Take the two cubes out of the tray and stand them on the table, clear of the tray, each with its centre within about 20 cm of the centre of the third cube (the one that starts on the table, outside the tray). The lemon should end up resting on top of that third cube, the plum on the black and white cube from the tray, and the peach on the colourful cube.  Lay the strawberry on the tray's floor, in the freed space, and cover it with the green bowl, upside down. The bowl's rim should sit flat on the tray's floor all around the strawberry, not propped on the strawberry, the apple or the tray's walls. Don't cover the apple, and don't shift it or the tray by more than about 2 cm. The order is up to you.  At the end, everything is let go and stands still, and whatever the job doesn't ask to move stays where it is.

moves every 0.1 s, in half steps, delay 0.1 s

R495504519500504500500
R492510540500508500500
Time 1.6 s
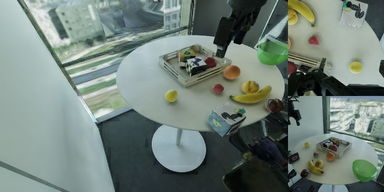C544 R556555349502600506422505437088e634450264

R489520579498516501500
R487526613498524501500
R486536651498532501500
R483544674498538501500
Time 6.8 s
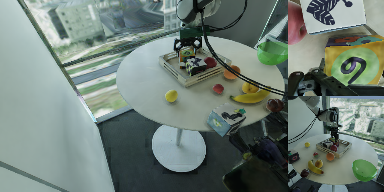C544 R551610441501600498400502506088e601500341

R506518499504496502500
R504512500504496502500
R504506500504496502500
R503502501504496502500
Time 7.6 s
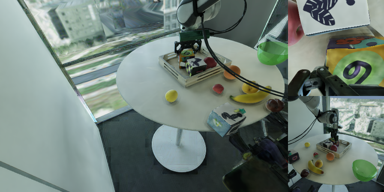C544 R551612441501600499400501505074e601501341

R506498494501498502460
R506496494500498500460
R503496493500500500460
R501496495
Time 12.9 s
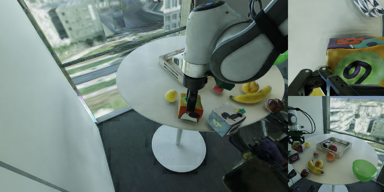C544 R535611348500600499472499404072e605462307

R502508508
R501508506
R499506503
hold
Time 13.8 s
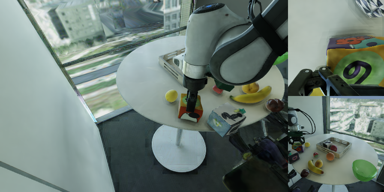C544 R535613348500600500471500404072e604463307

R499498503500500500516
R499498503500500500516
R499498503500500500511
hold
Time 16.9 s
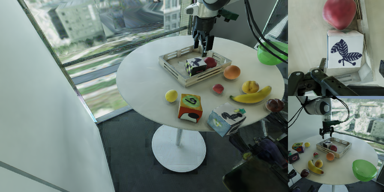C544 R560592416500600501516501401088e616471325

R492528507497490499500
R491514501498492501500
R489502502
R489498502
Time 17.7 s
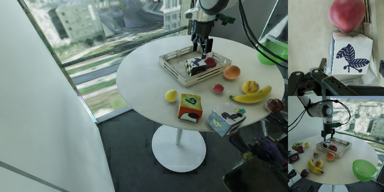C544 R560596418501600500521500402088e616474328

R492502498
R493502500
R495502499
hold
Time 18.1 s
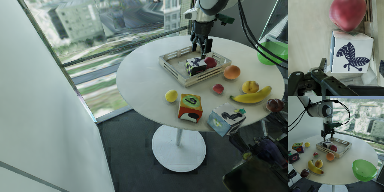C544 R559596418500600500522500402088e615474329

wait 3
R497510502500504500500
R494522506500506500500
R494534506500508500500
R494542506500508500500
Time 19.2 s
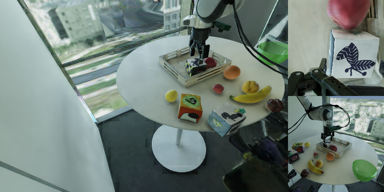C544 R558604418499600498520498402088e614478332

R504536507503504498500
R505532509503504498500
R509528506505504497500
R511524503505504497500
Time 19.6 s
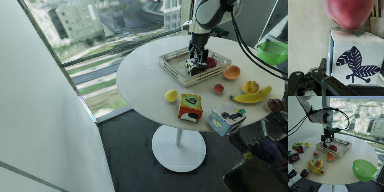C544 R557609417498600498520498402088e614481334

R511516503504504495500
R510510501504504495500
R511504503504502495500
R511502503504502495500
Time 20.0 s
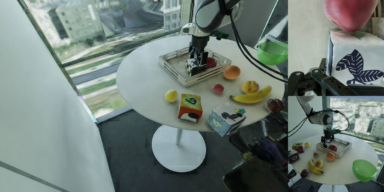C544 R557612417498600498519498402088e614482335

R511502503504502495500
R512502504504502495500
R509500504505502497500
R507500500
R505500497503502498460
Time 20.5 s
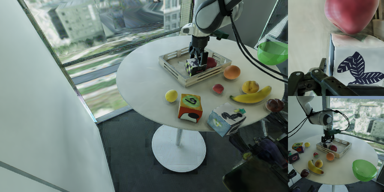C544 R558612418499600499519499402088e613482335

R504500495502500499460
R504498495500500500460
R502496496500500500460
R504494495500500500460
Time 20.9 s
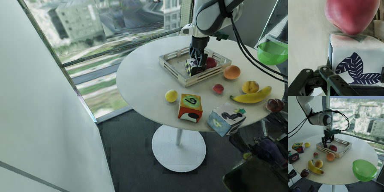C544 R558612418500600500518500402070e613482334

R504494495500500500460
R502496496499500498460
R502496499
hold
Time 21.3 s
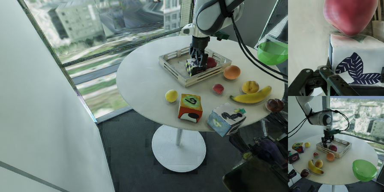C544 R559612418500600500518500402070e613481334

hold
hold
hold
hold
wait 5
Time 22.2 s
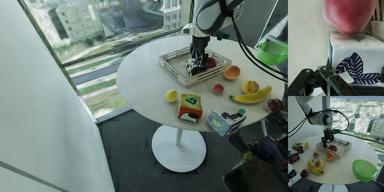C544 R559612417500600500518500402070e613481334

hold
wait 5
R495500496
R492498491
R490494487
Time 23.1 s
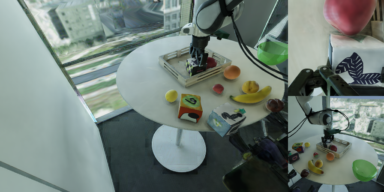C544 R559611418501600500518500402070e613481334

R489488486
R494466487
R498442489
R501400490501502502490
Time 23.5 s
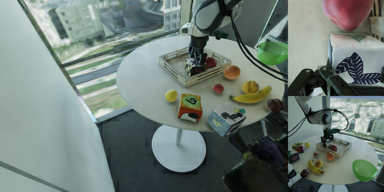C544 R557610417501600500519500402070e612480333

R500364488499504503490
R495364468498522504490
R491378450497538507490
R484430430497562507490
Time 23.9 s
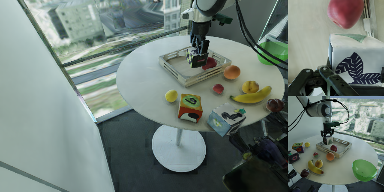C544 R557593417503600502514501401070e614473327

R481478418497576507490
R480512405496586505490
R484528400499592505490
R487528401501594506490
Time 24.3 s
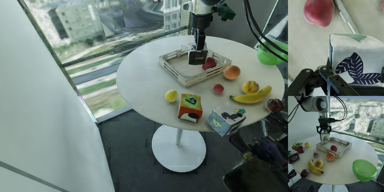C544 R554587408503600500477501403070e613467320

R491524400501596506490
R494518401501596506490
R494516401501596506490
R495516403504596507490
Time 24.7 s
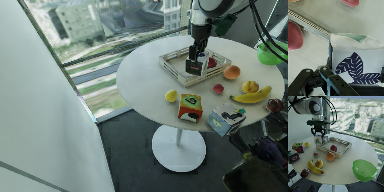C544 R552592395503600499435501424070e611464314

R495516403504596507490
R495518403503596505490
R496516404501594506490
R496526416501582506490
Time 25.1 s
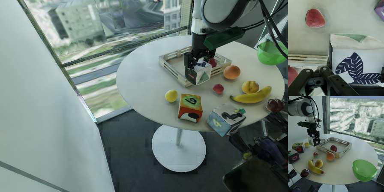C544 R550595383503600500407503462070e610461308

R499536428501570506490
R503552451501546506490
R506566471501528506490
R505564485501516506490
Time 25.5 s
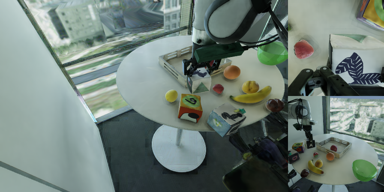C544 R549600374503600500400503493070e609460305

R503560493500508504490
R501554497500506504490
R498546497
R501538495
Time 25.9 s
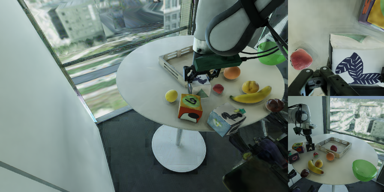C544 R549607372502600500400502498070e607462308

R504532491
R503524493
R503516493
R501512495
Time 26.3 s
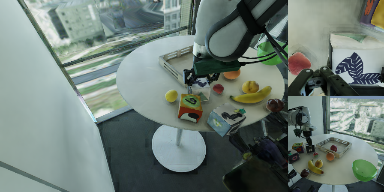C544 R550611372502600500400502498070e605464309

R501510495
R501510495
R501510495
R502510496
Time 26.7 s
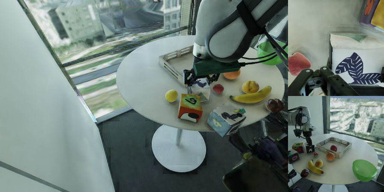C544 R550611372501600500400501498070e605464309

R502506496
hold
hold
hold
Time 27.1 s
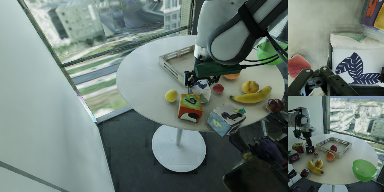C544 R550612371501600501400501499070e605464310

hold
R498498501498500501518
R498498501498500501518
R498498501498500501518
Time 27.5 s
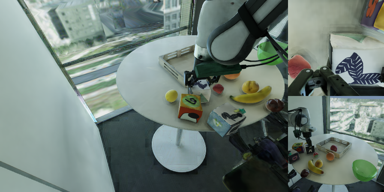C544 R550612371500600500400500499072e605464310

R498498501498498501513
hold
hold
hold
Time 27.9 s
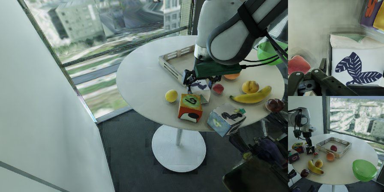C544 R550612371500600500400500499088e605464310

hold
hold
hold
hold
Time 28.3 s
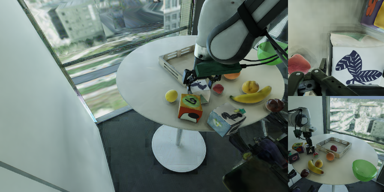C544 R550612372500600500400500498088e605464310

hold
R503480493
R506460491
R509430492
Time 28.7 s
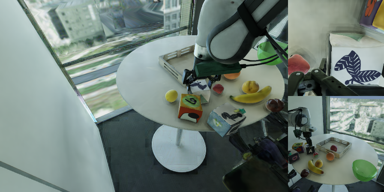C544 R550611371500600500400500498088e606463309

R509404492
R529394494502498499500
R550396493502496499500
R592426498502490499500
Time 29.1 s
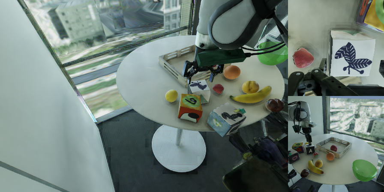C544 R550600372500600500400500498088e610459304

R628458502502486499500
R662484500499482498500
R681498498499480498500
R686502495502478499500
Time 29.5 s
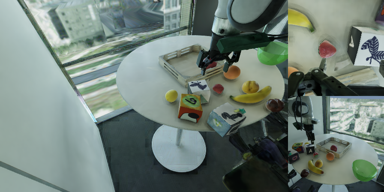C544 R566594374500600499400500490088e618455297

R683500494503478501500
R666498496504480502500
R649496499507480503500
R617508500507484503500
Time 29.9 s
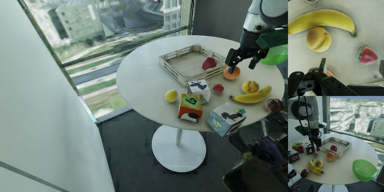C544 R593595375501600497402501479088e625453294

R591520496507486503500
R555526490505492501500
R530530484505496501500
R512522488
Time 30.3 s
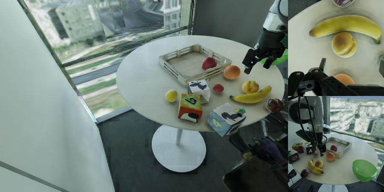C544 R607597375501600498404500473088e628452292

R505516492
R503510498
R503506501
R504506502
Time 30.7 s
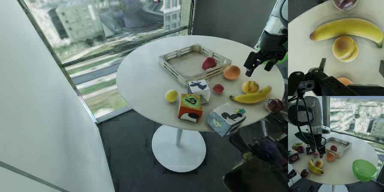C544 R607599374500600498404500473088e629452293

R503506501
R503506501
R502504499
hold
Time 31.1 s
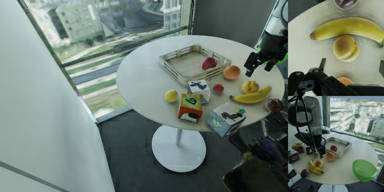C544 R608599374500600500404500473088e629452293

hold
hold
hold
hold
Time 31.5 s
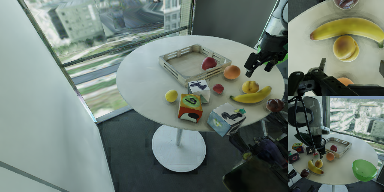C544 R608599374500600500404500473088e629452293

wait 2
R501516506500494500494
R502534511500490500494
R505554511500486500495
R505570509497484499500
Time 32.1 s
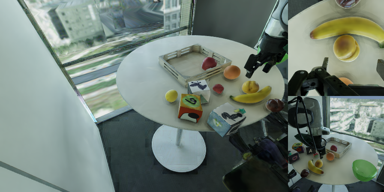C544 R608601375500600501405500470081e628453295

R504576507497488499500
R502576508497492499500
R500566512
R498556513
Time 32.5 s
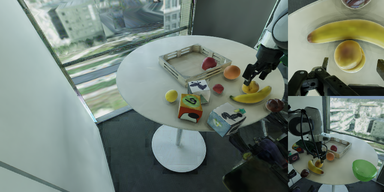C544 R609611374500600500406501465081e625456303

R496544512
R495536510
R494528506
R494524501
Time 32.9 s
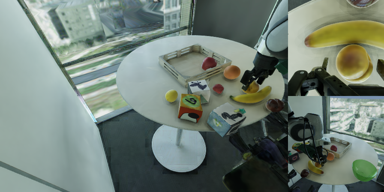C544 R610618374501600500407501464081e623459309

R492516502
R490510503
R490506503
R491502505
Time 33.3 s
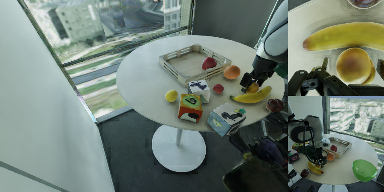C544 R610620374501600500407501464081e622460311

R491502505499500503460
R493502504499500503460
R498502504499500503460
R499502503500500500460
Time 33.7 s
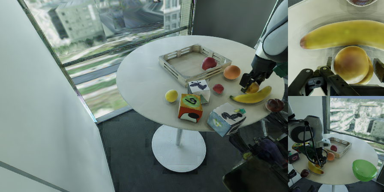C544 R609620374500600500407500464066e622460312

R501502502500500500460
R501502497500500500460
R501502497500500500460
R501502497500500500460
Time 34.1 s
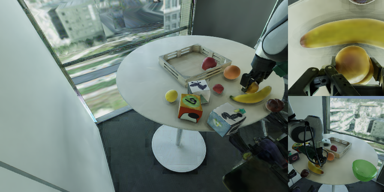C544 R609620375500600500407500464058e623460312

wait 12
R500480493
R502458487
R481420481
R461384474499496498490
R414374458499492498490
R379378442502488499490
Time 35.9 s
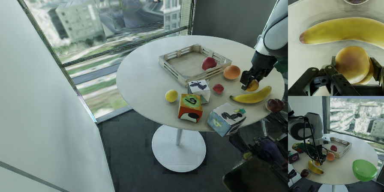C544 R606614374499600500407499463058e623458307

R353400427502486499490
R345420421501486497490
R347432422500486496490
R352438429500486496490
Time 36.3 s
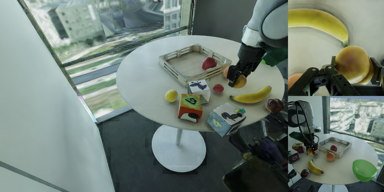C544 R583602366498600500411498455058e622453295

R353438439500486496490
R352438445501486495490
R355438450501488495490
R359442452501488495490
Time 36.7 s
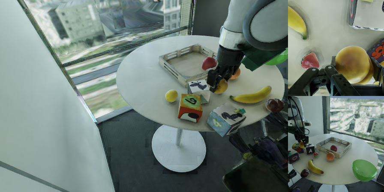C544 R559596356497600500415498447058e619453290

R372454465500490493490
R383466480500492493490
R417494494500496493490
R447520502500498493490
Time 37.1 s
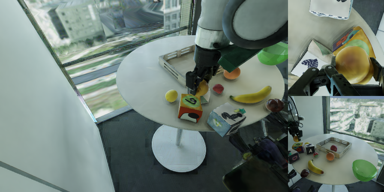C544 R539590349497600500419497442058e615453290

R478530506500500493490
R494532509502502492490
R496524509504502495490
R497518511505504497490
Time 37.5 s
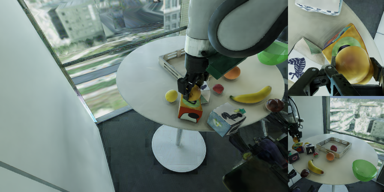C544 R534595348499600498420497440058e610456294

R497514511505504497490
R498514513505502497490
R503512510505502497490
R505510509507502496490
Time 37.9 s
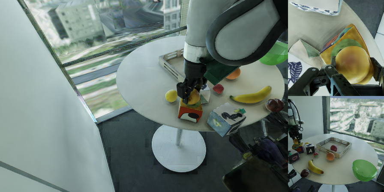C544 R534600347499600497420497441058e608457297

R508502509507502496490
R508496509507502496490
R508492509505504497490
R508492509505504497490
